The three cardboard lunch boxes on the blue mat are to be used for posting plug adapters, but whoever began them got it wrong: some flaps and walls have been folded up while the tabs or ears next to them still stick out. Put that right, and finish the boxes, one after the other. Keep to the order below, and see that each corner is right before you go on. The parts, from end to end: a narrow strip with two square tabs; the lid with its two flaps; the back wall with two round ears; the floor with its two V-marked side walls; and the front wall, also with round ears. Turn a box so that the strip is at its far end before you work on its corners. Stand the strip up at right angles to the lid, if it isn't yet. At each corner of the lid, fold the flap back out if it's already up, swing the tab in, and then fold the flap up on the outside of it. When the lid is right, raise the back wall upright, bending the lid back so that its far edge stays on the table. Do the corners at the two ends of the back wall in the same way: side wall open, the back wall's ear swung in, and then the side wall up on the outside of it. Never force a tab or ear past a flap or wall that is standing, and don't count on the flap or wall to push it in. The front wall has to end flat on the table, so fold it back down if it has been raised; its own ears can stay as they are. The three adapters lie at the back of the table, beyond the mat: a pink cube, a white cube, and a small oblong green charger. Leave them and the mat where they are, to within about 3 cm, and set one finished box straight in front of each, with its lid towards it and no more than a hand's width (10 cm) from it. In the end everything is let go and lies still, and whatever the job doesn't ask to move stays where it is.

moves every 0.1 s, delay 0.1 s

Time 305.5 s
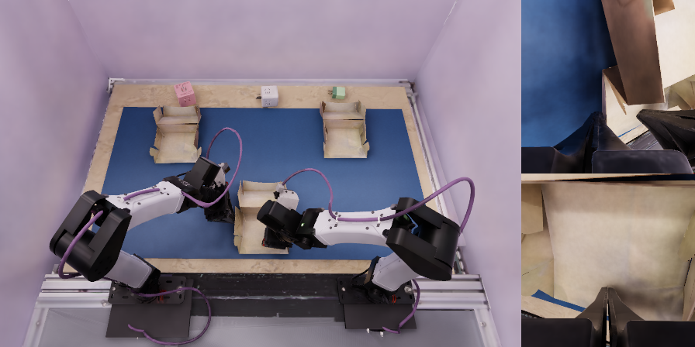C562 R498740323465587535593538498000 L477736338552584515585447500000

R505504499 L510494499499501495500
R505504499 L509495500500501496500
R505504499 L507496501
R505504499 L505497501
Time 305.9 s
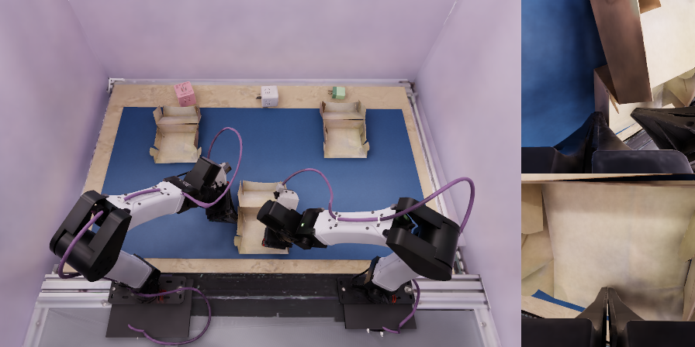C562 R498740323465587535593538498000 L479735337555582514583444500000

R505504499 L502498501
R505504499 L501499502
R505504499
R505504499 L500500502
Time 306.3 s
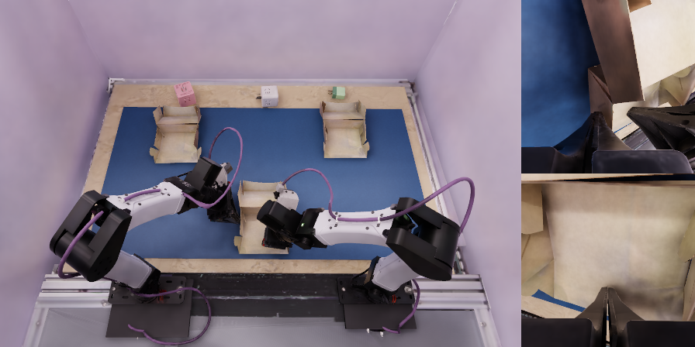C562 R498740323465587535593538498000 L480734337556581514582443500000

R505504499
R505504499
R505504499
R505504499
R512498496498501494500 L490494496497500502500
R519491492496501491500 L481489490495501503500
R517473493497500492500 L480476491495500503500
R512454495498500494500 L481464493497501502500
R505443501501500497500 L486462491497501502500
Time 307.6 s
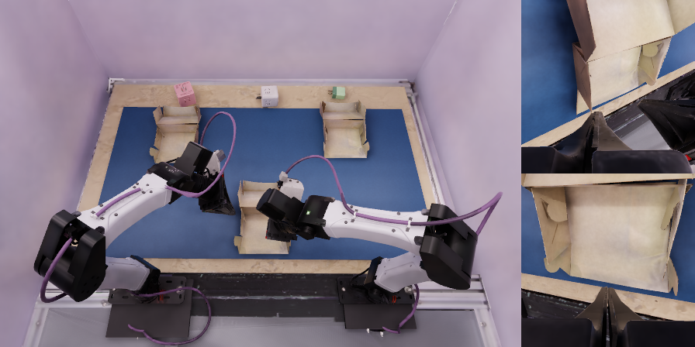C562 R502724324474589537595530496000 L476717337555582514583444500000

R540479514513500478500 L420473509506504525500
R534484513512499481537 L408481513504502527500
R527489510509499485537 L404489512500503528500
R515489506506498491530 L409498507496503526500
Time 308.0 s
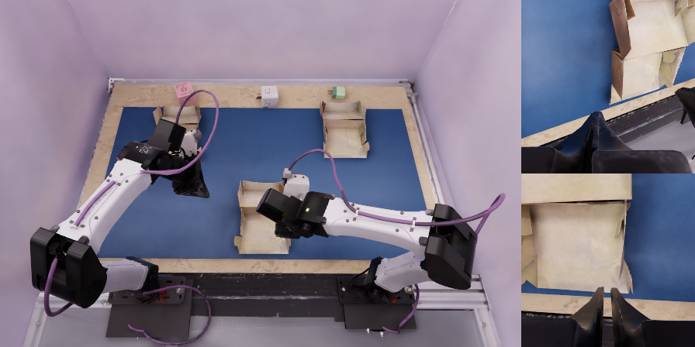C562 R512722327492589545599511497021 L456706346541588524591459498000

R508489505504499495500 L416503506492503524500
R503489503503499498500 L434507501491503518500
R501488503503498499500 L449506498491503514500
R500489502 L469506492493504510500
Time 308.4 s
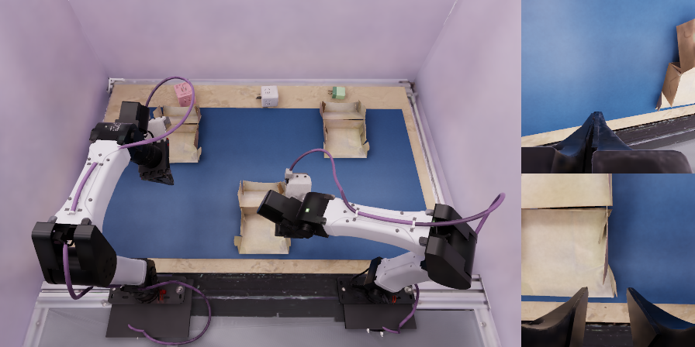C562 R515722328497588547600505497037 L434704353524594525597475501000

R500489502 L482504490494504507500
R499489502 L490504488495503505500
R498490502 L492504489495502504500
R499493501 L492504490495501504500
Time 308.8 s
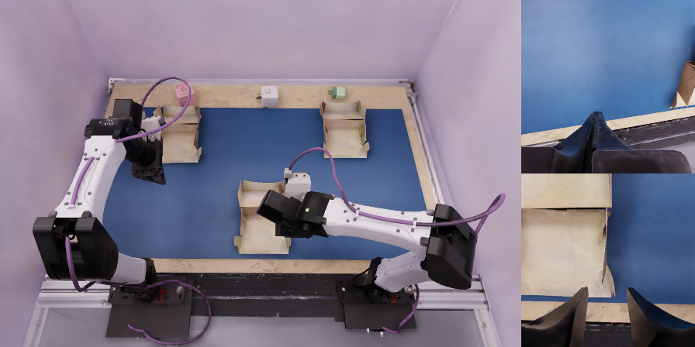C562 R515721328497587548600504499037 L430704354520595523598479500000

R500496500 L492504490495501504500
L494503491495501503500
L495503494497501502500
L497502497
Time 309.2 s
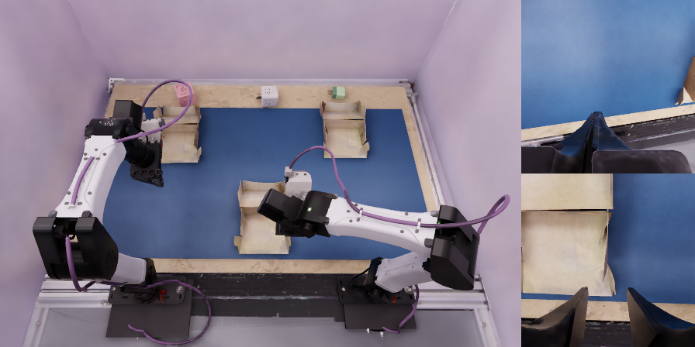C562 R515719328496587549600504499037 L428705352518596519598482499000

hold
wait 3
R494506504501500502500
R488512507502500505500
R489523510501500504500
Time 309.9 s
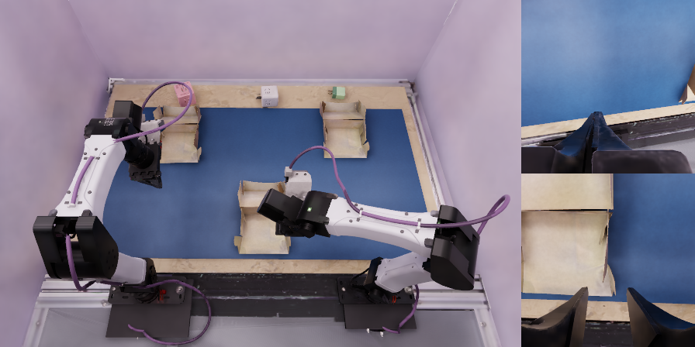C562 R515719328496587549600505499037 L428705351517597518599483499000

R494536510
R504546508498501497500
R508548507497501496500
R508539506497502497500
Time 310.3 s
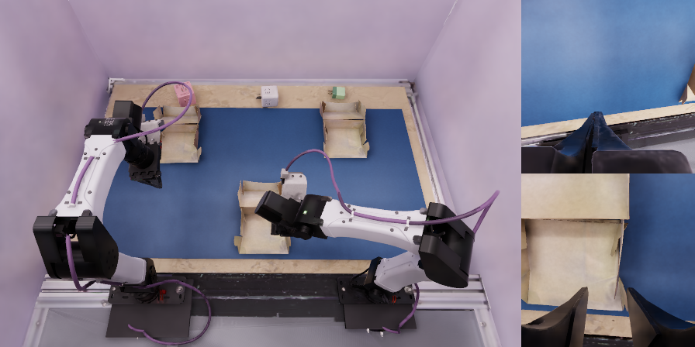C562 R512726331493586551600508500037 L428705351517597518599483499000

R507531504497501498500
R506523501497501498500
R506519499497501498500
R507517498497501498500
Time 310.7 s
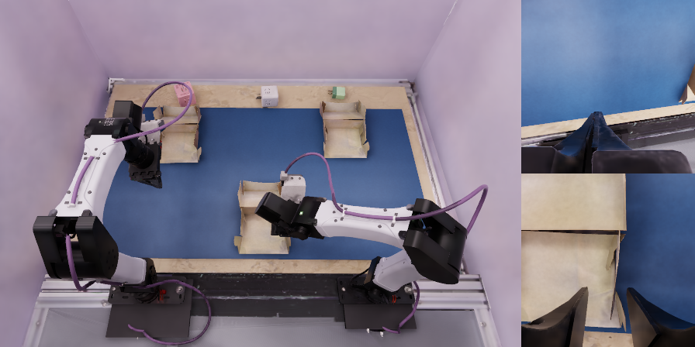C562 R512731332494586551600507500037 L428705351517597518599483499000

R508516497497501498500
R509516497497501497500
R509516497497501497500
R509514497497501497500
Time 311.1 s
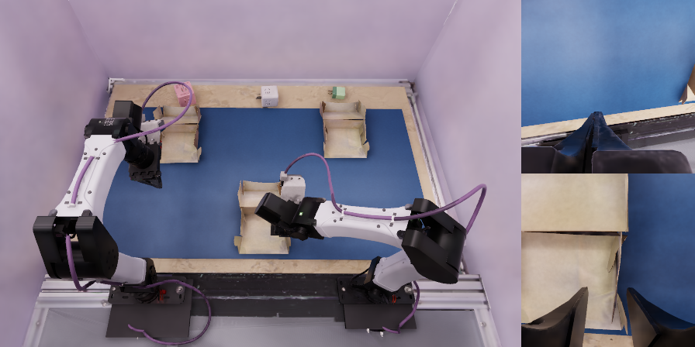C562 R512732332495586551600507500037 L428705351517597518599483499000

R505509498
R501503499
hold
R499500499499500501463
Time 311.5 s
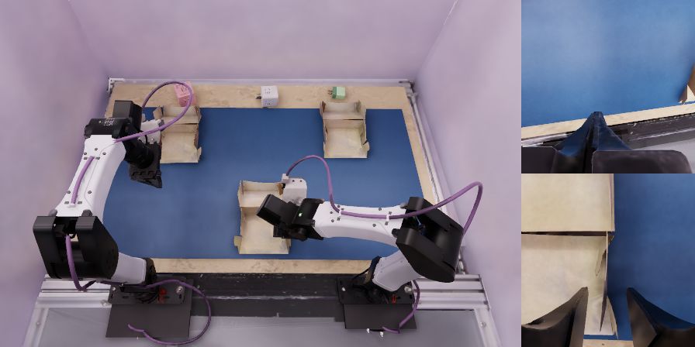C562 R514735332497587550600504499037 L428705351517597519599483499000

R500500499499500500463
R500500500499500500477
hold
hold
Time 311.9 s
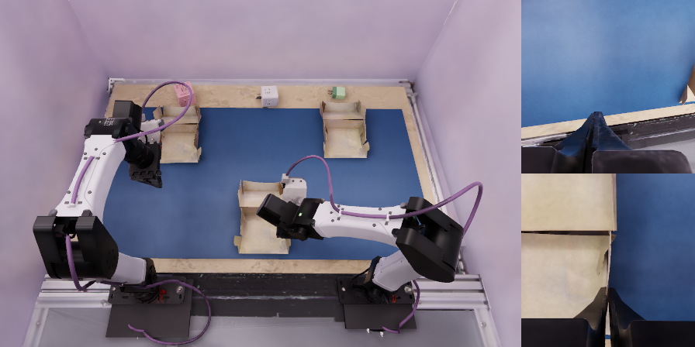C562 R514735332496587549600505499002 L428705351517597519599483499000

hold
R496497516500496501499
R491493532500493502499
R493494553500494502499
R495494566501495501499
R496495571502495501499
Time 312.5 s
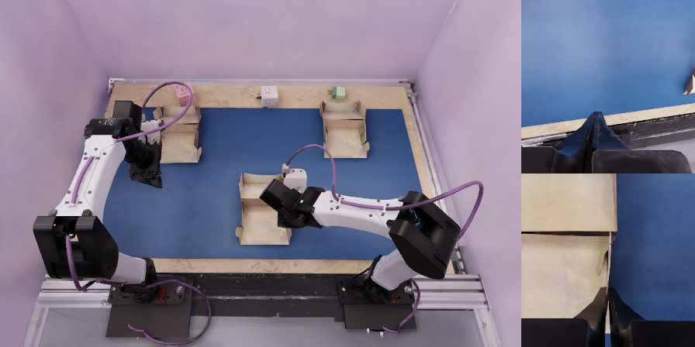C562 R515735341496588547600505499002 L428705351517597519599483499000

R498495572502495501499
R498496572503495501499
R499496573503495501499
R501498569501495499499
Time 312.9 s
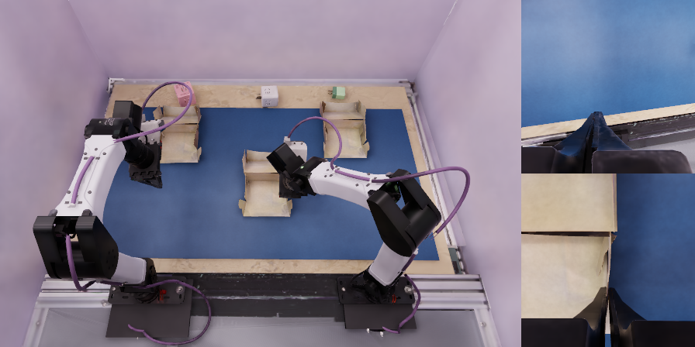C562 R517735363496589546600505499002 L428705351517597519599483499000

R504500565498496498499
R504501565498497498499
R505501564498497498499
R504501562500498499499
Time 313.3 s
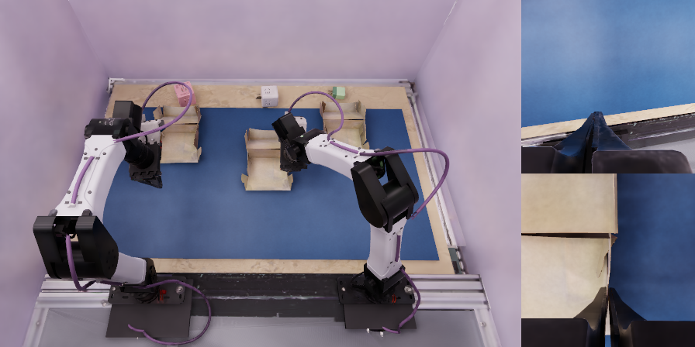C562 R518736385496589545600505499002 L428705351517597519598483499000

R503501559
R502502546501498500499
R501503536
R499499519502499500499
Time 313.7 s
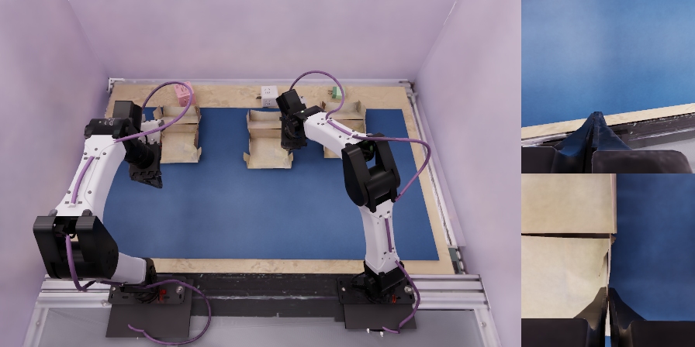C562 R519736403495589546600506499002 L428705351517597519598483499000

R496495509503500500499
R496496503
R496496503
R496496503
R496496503
R496496503
R496496503
R498496504
R498496504
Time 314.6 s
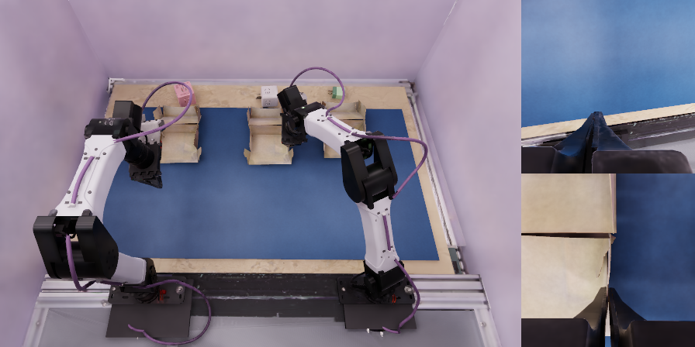C562 R520736406495588546600506499002 L428705351517597519598483499000

R498496503
R497497502
R497497501
R497497500
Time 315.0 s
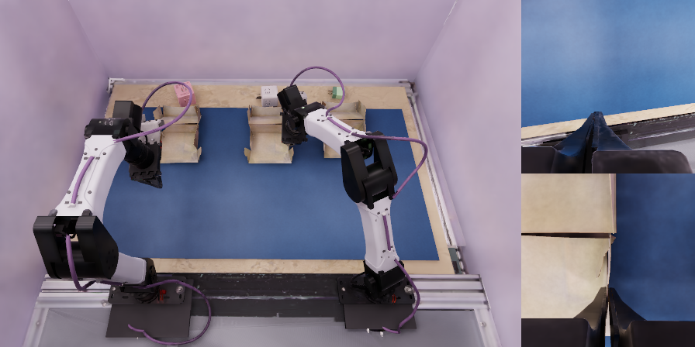C562 R520736407496588548600505499002 L428705351517597519598483499000

R497497500
R498498500
R499498501
R499498501
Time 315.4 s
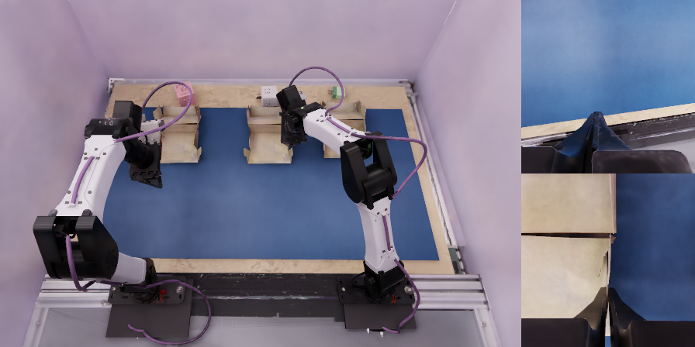C562 R519736406496588548600505499002 L428705351517597519598483499000

R499498501
R499498501
R500498501
R500498501
R500498501
R500498501
R500498501
R500498501
hold
R500498501500500500536
R499498501500500500536
R500499500500500500529
R501501498
